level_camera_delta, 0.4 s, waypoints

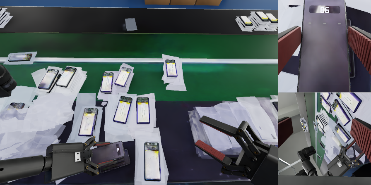R 174 340 71, -63 47 62, 9 83 -55, 80. L -118 574 31, 59 79 17, 28 -1 -96, 64. Camera 667, 2 87 49, 100 -2 0

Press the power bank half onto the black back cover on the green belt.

R500500500500500500501 L498524502500500501459
